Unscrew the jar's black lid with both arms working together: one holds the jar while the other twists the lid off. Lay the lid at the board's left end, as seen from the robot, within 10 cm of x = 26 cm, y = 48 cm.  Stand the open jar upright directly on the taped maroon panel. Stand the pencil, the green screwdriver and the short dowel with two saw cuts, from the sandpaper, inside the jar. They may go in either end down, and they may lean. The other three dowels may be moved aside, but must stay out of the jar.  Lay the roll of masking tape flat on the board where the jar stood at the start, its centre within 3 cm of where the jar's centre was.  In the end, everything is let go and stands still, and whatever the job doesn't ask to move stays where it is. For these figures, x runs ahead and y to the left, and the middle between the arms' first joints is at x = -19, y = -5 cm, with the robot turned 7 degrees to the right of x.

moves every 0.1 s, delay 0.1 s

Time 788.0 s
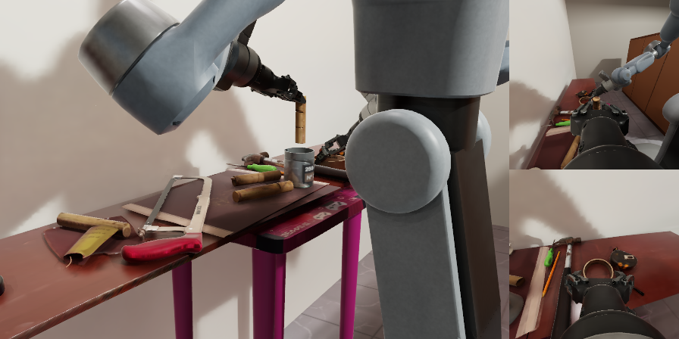C515 R549581563454568557578501562099e667501500 L527535508561537570575503434022e478512366

R499499502 L499498502
hold
hold
hold
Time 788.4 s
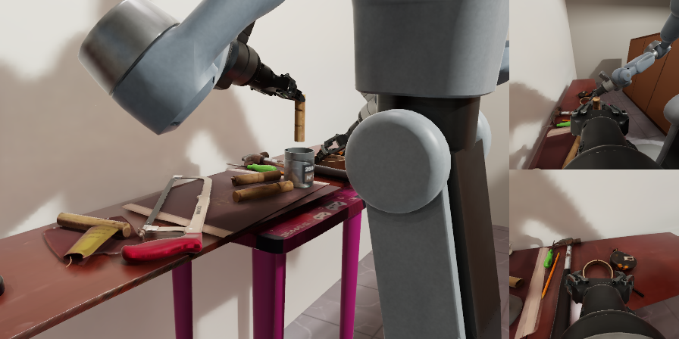C515 R548580564454568557578501562099e667501500 L527534508561537571575503434022e478512367

hold
R500488500 L500504500
R500475500 L500508500
R496468499499500500500 L500512499
R493469497498499500500 L501513499499499499490
R483477496496497498500 L501512499
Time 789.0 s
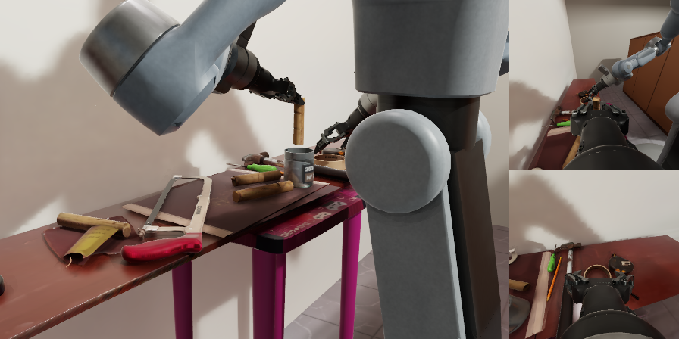C515 R548572564454569556578501562099e667499502 L526536509560537571575504434022e478512366

R475487495493496497500 L501512499
R465492495491495497490 L501513499
R462496495490494496490e468513540 L501515499
R468498497493496497492e473504540 L501513499
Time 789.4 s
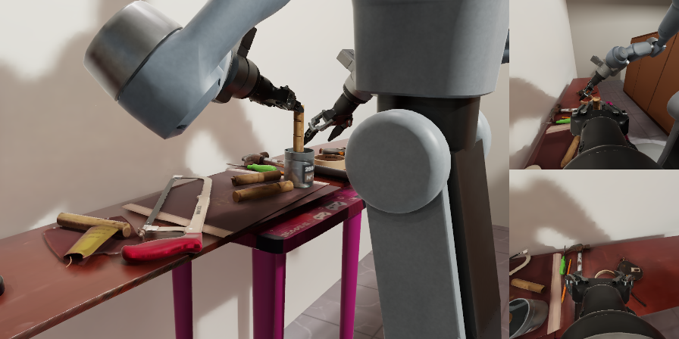C515 R538568560456578545574504567095e660503509 L527540509560536571575504434022e479513366

R471498500494496495480 L500513499
R467502493490494494482 L500513499
R468498497492495497487e468495540 L500512499
R471499501493496496479e469483547 L500512498
